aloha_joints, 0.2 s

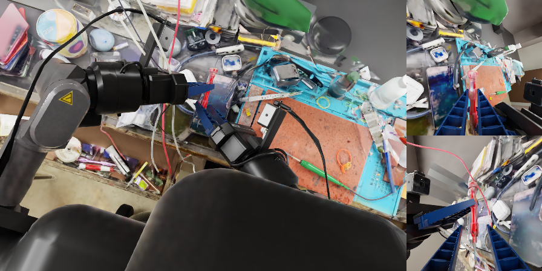R joints 14 -15 29 -123 135 -35 104, 298 69 130, 57 76 -31, 22 -50 -84, 40. L joints 4 28 -4 -125 -111 -62 -104, 339 81 142, 46 -73 -51, -20 -64 74, 13. Camera 130 21 834, 16 5 -99, 30 -95 0
[0.063, 0.490, -0.063, -2.178, -1.940, -1.085, -1.813, 0.13, 0.242, -0.256, 0.512, -2.148, 2.349, -0.605, 1.814, 0.39]

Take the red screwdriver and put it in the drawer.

[0.062, 0.490, -0.063, -2.177, -1.940, -1.085, -1.813, 0.00, 0.242, -0.256, 0.512, -2.148, 2.349, -0.605, 1.814, 0.40]
